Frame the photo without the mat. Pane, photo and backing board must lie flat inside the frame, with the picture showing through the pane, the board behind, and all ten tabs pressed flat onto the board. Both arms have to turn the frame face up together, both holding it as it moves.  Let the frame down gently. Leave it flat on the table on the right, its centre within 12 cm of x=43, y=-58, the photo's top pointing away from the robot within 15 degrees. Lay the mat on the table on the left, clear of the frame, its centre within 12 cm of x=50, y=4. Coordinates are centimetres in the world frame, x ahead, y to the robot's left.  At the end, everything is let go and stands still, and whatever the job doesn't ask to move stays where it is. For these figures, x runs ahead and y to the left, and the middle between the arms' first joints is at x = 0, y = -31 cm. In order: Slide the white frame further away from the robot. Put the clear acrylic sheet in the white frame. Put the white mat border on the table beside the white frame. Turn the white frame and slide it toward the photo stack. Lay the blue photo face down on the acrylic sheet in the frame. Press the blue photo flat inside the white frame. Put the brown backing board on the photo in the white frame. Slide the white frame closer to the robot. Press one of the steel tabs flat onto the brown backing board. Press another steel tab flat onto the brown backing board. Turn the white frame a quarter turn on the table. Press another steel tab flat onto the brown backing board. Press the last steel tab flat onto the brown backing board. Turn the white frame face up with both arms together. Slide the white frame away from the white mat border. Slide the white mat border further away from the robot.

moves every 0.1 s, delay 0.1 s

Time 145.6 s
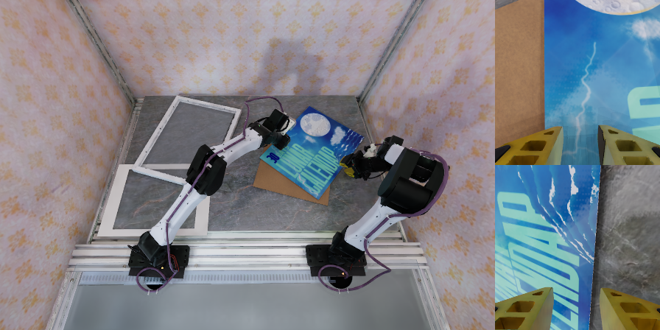C561 R600708367457583536563556446029 L540708403546576547573499431024

L506506502
L505505502
L504502503
L503497504
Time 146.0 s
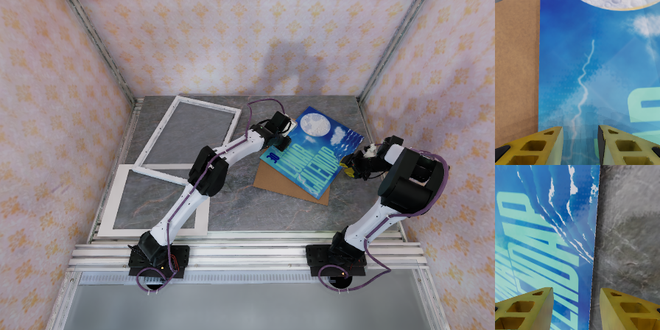C561 R600708367457583536563556446029 L541711402544576548573500432024

L502494504
L502494503
L501495503
L501497502
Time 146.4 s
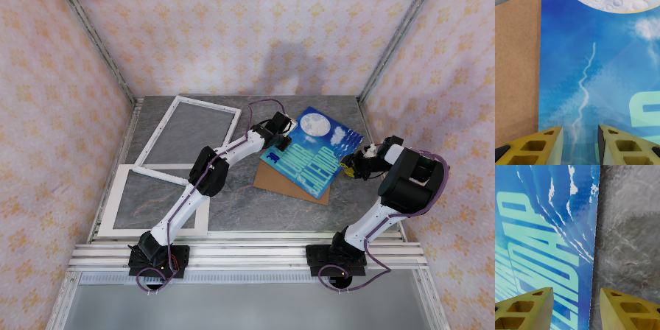C561 R600708367457583536563556446029 L541711403544575549574501432024

L500498501
L500498501
hold
R503504503501501501500 L501503501
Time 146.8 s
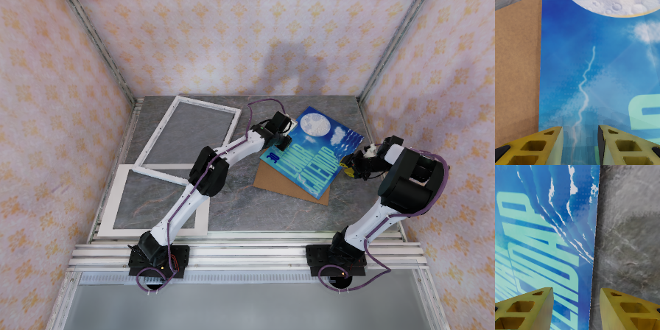C561 R600708367457583536563556446029 L541710403545575549574501432024

R505507507503501502500 L502508501501500499500
R504509507 L501513500
R503506507503500500500 L499519499
R502503507504500499500 L495525495
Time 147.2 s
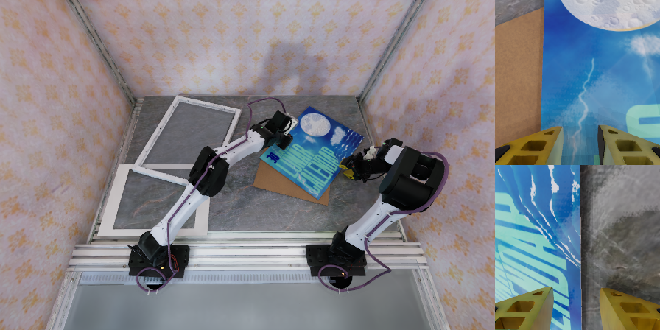C561 R600711366455582535560556444029 L543709405547572551574500432024

R502503506504499499500 L493525493497500503500
R501505505 L493522493497500503500
R499507503502499500500 L494516493497500502500
R499505502 L494515493497500502500
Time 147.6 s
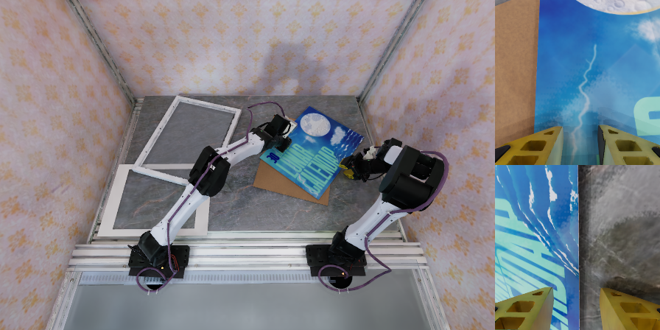C561 R601712367456582536561557445029 L542713404546572551574500432024

R499505501 L493515493497501503500
R499505501 L492515492496500504500
R499505501 L492515491496501504500
R499505501 L492515491496501504500
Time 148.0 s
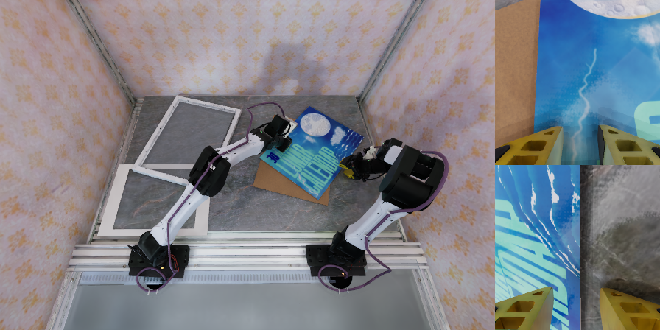C561 R601712367455582536560558445029 L543713405547571552574500432024

R499505500 L492515491496500504500
R499505499 L492515491495500504500
R499505498 L492514491495500505500
R500505497 L492514491495500505500
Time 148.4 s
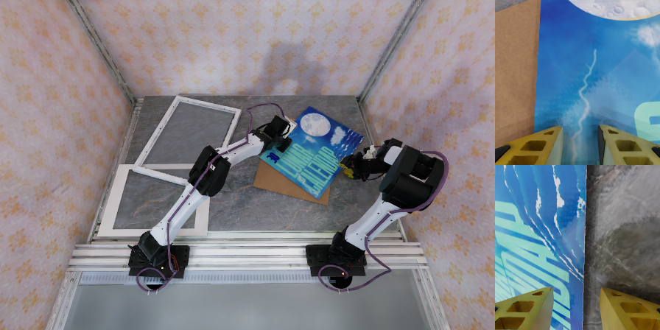C561 R601712368455581538560559447029 L543713405548570552574500432024

R500505497 L492514491495500505500
R501505497 L493513492495500504500
R500505497 L493513493495500504500
R501505496 L494512493496500504500
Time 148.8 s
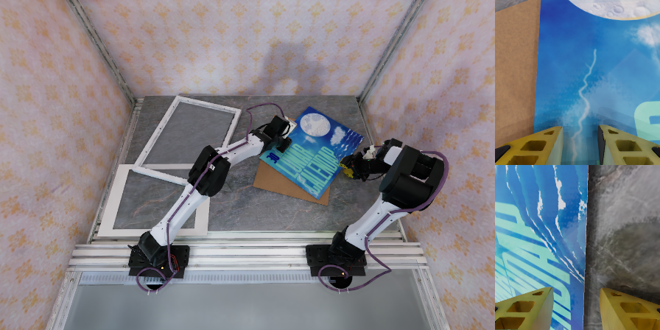C561 R601712368455580539560559447029 L542713405548571552574500432024

R501505496 L494512493496500504500
R501505496 L494512494496500504500
R500505497 L495512494496501504500
R501505497 L495512495496500503500
R501505496 L496511495497500503500
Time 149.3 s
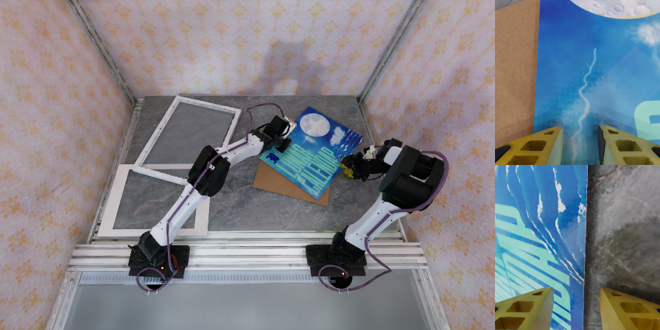C561 R601712368455580539560559447029 L542713404547571552574500432024

R501505496 L496511495497500503500
R500505496 L496511496497500503500
R500505497 L496511496497500503500
R501505497 L496511496497500503500
R501505496 L496511496497500503500
R501505496 L496511496497500503500
R501505496 L496511496497500503500
R501505496 L496511496497500503500
R501502496 L496511496497500503500
R500500495497501499500 L496511496497500503500
R501500496497501499500 L496511496497500503500
R501500497497501499500 L496511496497500503500
R499500499497501499500 L496511496497501503500
R498500502497502498500 L496511496497500503500
R497500503497502498500 L496511496497500503500
R494500505497502498500 L496511496497500503500
R490499507497501498500 L496511496497500503500
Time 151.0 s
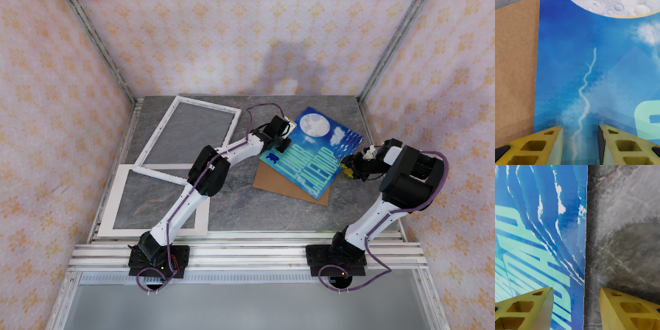C561 R600712369455580539560559447029 L542713404547572552574500432024

R489498507498501499500 L496511496497501503500
R491496505500501502500 L496511496497500503500
R492493504503500505500 L497511496497500503500
R492492504505500507500 L497511496497501503500
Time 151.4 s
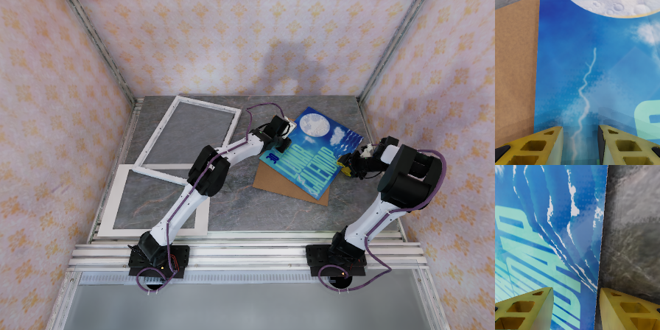C561 R599712370455581539561559447029 L542713404547572552574500432024

R492490505507500509500 L497511496497501503500
R491487505509499512500 L497511496497501502500
R490485506510499513500 L497511496497501502500
R490483506512498514500 L497511496497500502500
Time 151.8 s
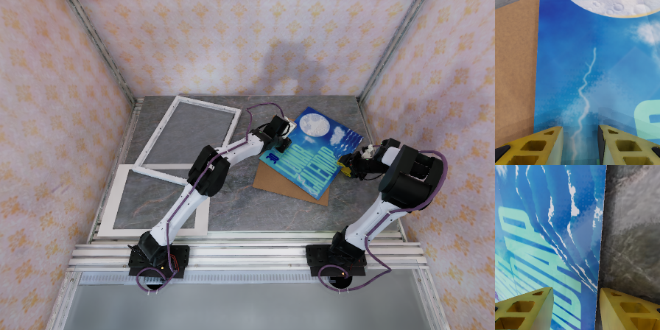C561 R599712370452577542557564449029 L542713404547572552574500432024

R489480507513498515500 L497511496497500503500
R490478507515498516500 L497511497498500503500
R490477508516498517500 L497511497498500502500
R492476508517498517500 L497511497498501502500
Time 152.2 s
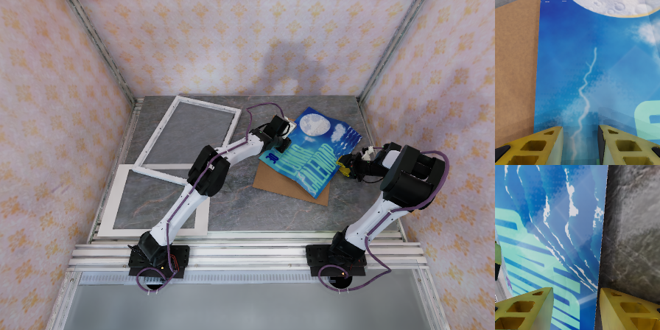C561 R597711371444568548550574455029 L542713404547572551574500432024

R493476508517498517500 L498511497498501502500
R493475509518498517500 L498511497498501502500
R494474509518498518500 L498511497498501502500
R494478507516499517500 L498511497498501502500
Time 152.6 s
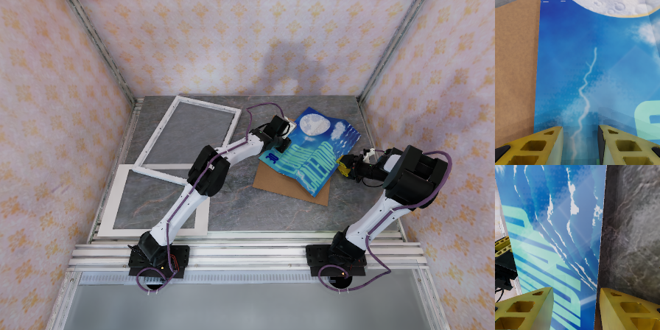C561 R596709371436553555539585464029 L541713404547572551574500432024

R495481505514499515500 L498511497498501502500
R496483504511500511500 L498511497498501502500
R498484504507500507500 L498511497498501502500
R499485504505500505500 L498511497498501502500
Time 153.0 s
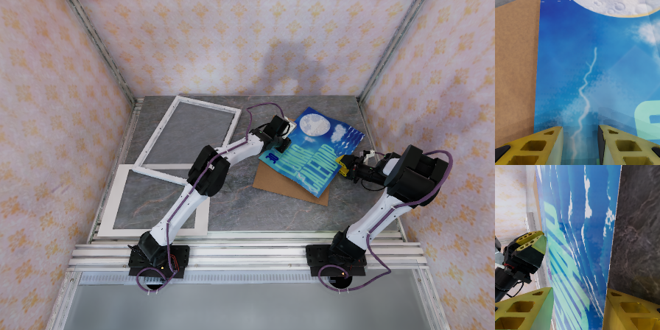C561 R594708372430540559530592473029 L541713404547572551574500432024

R501486504504500505500 L498511497498501502500
R501486504503500504500 L498511497498501502500
R501486504503500504500 L498511497
R502487504503500503500 L498511497498501502500
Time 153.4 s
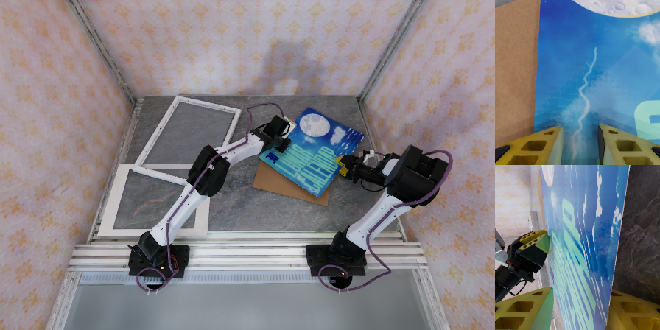C561 R594707372429538560528592474029 L541713404547572551574500432024

R503489504502500502500 L498511497498501502500
R503491504 L498511497
R502494502 L498511497
R500497500 L498511497
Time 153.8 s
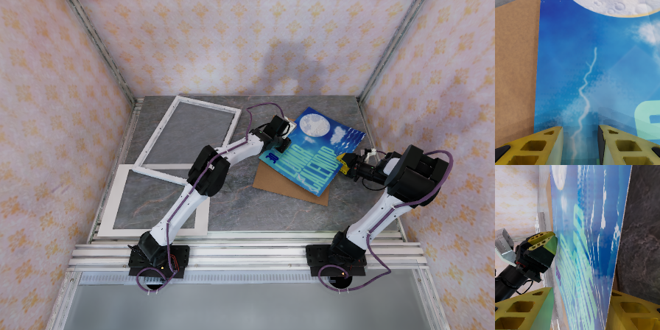C561 R595705373429535561527594477029 L541713404547572551574500432024

R499498499 L498511497
L497511497
L498511497
L498511497
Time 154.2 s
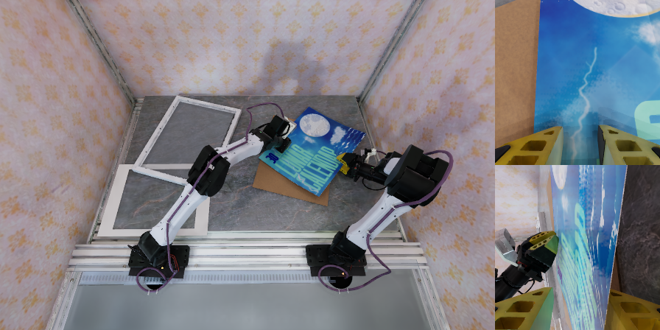C561 R594705373428535560526594476029 L541713404546572551574500432024

R501501500501500499470 L497511497
R502504499501501499470 L497511497
R502504499501501499488 L498511497
R502504499 L497511498
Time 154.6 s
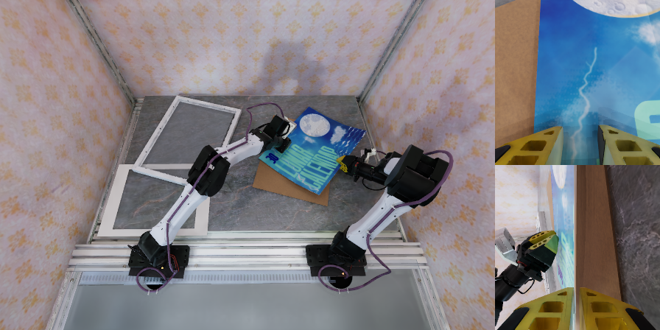C561 R594705373428535560526594477001 L541713404546572551574500432024

R502504499 L497511498
R502504499 L498511497
R502504499 L498511497
R502504499 L498511497
R502504499 L497511497
R501504499 L497511498
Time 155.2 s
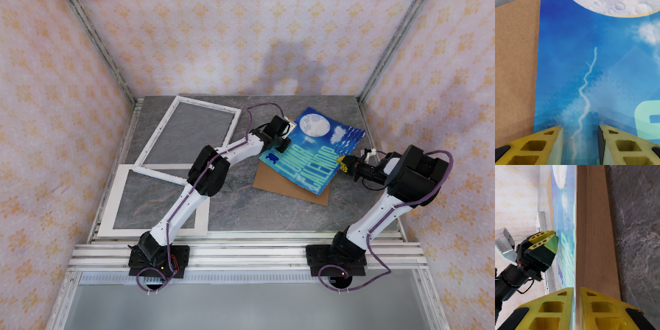C561 R594705373428535560526594477001 L541713404546572551574500432024

R501503499 L498511497
R501503499 L498511497
R502502499 L498511498
R501502500 L498511498
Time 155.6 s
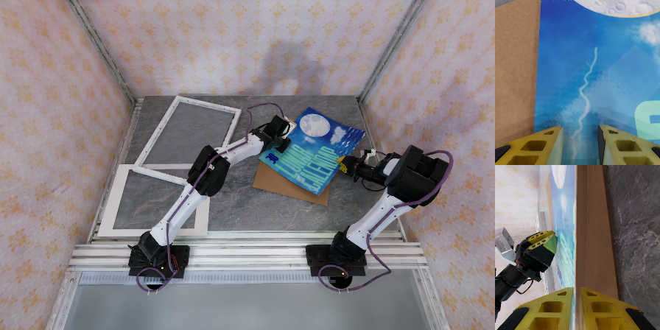C561 R594705373429535561526594477002 L541713404546572551574500432024

R501502500 L498511498
R501502500 L498511498
R501501500 L498511498
L498511498
L498511498
L498511498
L498511498
L498511498
L496500495497502503500
L493489492496504505500
R500500499499500501499 L483476487497508507500
L477464483498513507500
R498487500502499505499 L462457477500518505505
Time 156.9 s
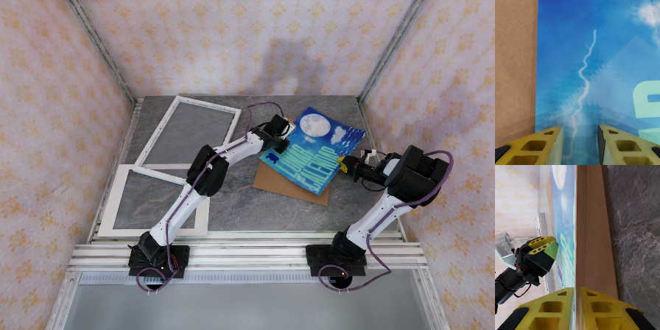C561 R595705373429534561525594477002 L537713398541580544571502429024

R496474500504499508499 L451451478502521502505
R494457504507499511499 L443446481504521499506
R493443508509499512499 L445440487507520495500
R490422515513498512499 L449436489510520492500
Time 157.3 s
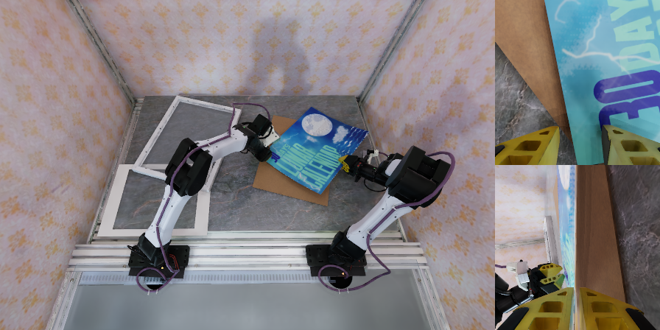C561 R596700373428529564517596476002 L511711383534591524559499419031

R488408521518498510499 L454433490511520489500
R476402520520497509499 L458429493513519486506
R463404515519496509499 L459428495515518484506
R450417515516494504499 L457432495515516484506
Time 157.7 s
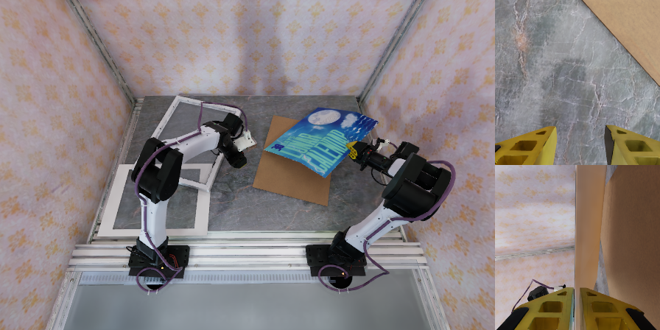C561 R596681378430516570505598482002 L489705373534593512550493414035

R445425517515495498499 L456436493515514484500
R439428518526493483499 L455439493516511483500
R438434518536493471499 L453442492516509483500
R436440519545493463499 L452443493518506483506
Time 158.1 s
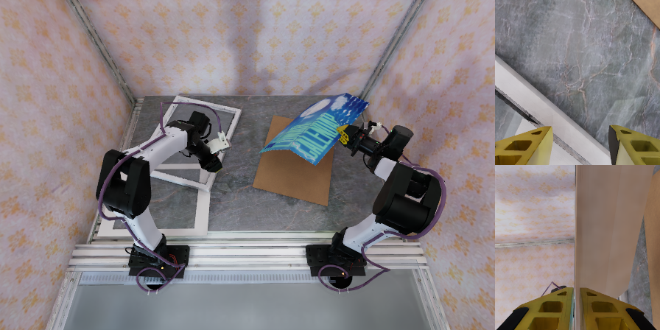C561 R580663382425509565505600492002 L468696362540591506545486412039

R433441520551493459499 L451444494519504483506
R430447517554493458499 L450446494521500483505
R429451516557493458499 L448448494522497484500
R430458514559493459499 L446449494525493486500
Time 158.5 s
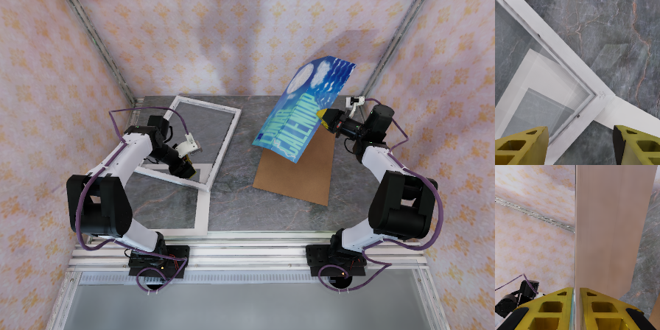C561 R558649388420509559533589531002 L446687353549587509549481415045

R431462513561492460499 L444450495527490488500
R433471513561492461499 L441451495529487490500
R434481516561493463499 L439452496530484493500
R433492517559493464499 L437455497530481497500
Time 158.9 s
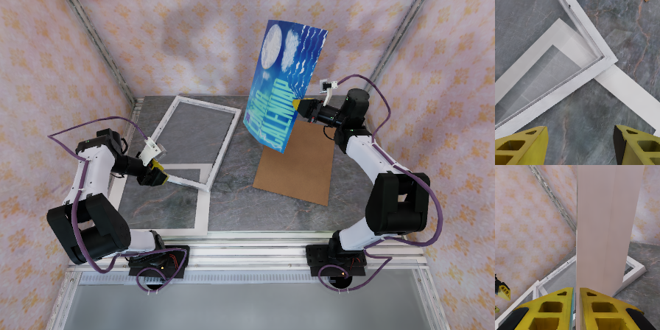C561 R537640391416508553550548572002 L425679344555579527565480426046

R430496518560493465499 L436457497530480501500
R427494517561492467499 L437460497527479505500
R424493516563492468499 L438462498523479509500
R423495515563491470499 L442462501520481513500
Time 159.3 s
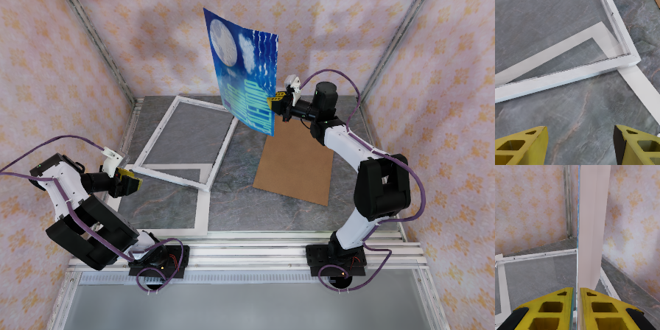C561 R515643397412510547547496588002 L406674336549572550583480447046

R423497514563491471499 L442461504518483516500
R424499513563490472499 L455464510517490517500
R426501511563490474499 L468468514516496516500
R431502509564490475499 L478473517515500515500
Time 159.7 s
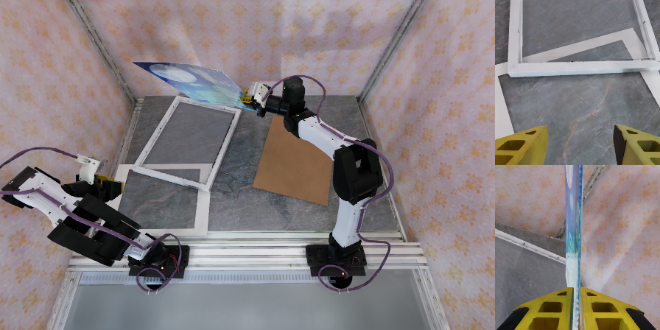C561 R490646404409510539525438574002 L395670331537571560592483464046

R435504506565489476499 L480474518515501515500
R442507504564490478499 L480474518515502515500
R446509503563490481499 L479474518515501516500
R450518502552492485499 L481477516514501515500
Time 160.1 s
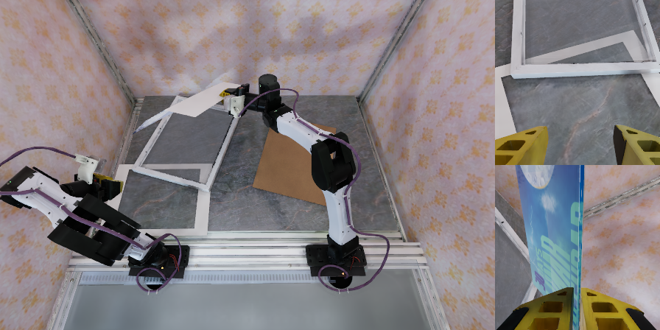C561 R475650407406509534505408540002 L394668332536570561592484463046

R452526502541494490499 L484484513511501513500
R460531498527496493499 L486490510508501511500
R468531495517497497499 L488494507506500509500
R477511494514498499499 L491497505503500506500
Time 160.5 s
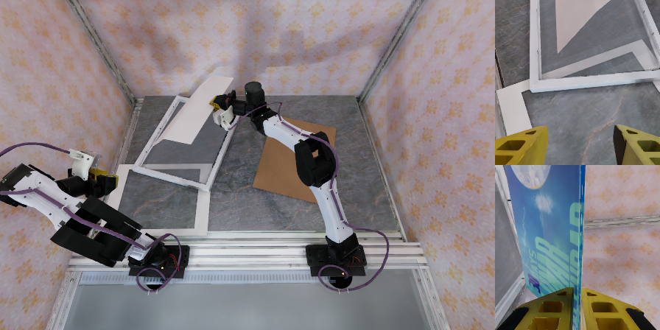C561 R465664410405512530492401515002 L391664335532567567592494462046

R482494494514499501499 L494499503502500504500
R484490494513499501499 L496500501
R484489494513499501499
R484490494513499501499
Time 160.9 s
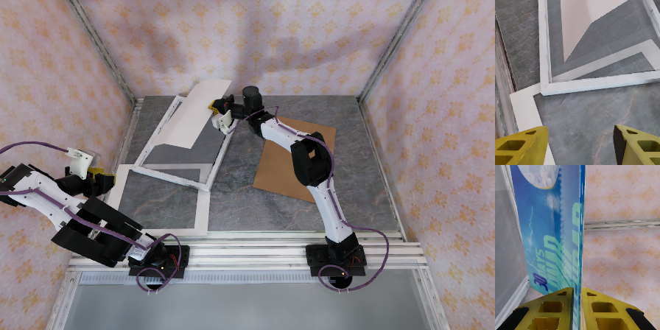C561 R464667410405512530491401514002 L389663336529567569592500461046

R484490494512499501499
R486491494511499501499
R491492495508499501499
R496493498506499501499
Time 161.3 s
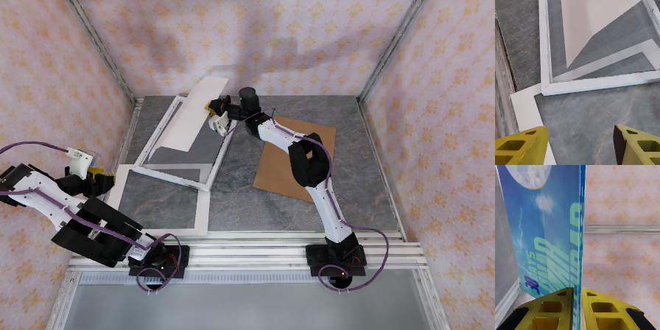C561 R460666408405510529492401506002 L389663336529567569592500461046

R501495501503500501499
R502497502
R502500502
R502501502
